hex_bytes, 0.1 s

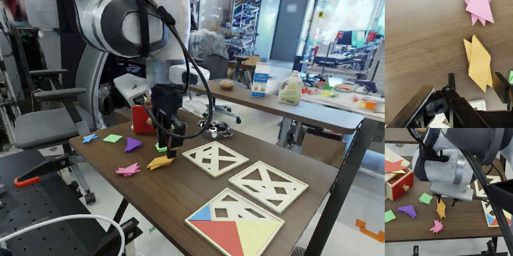R -52 270 471, -2 100 1, -49 -2 87, 53. Camera 318, 2 41 91, 100 -4 0

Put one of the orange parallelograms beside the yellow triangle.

80B8258317FD80180B671
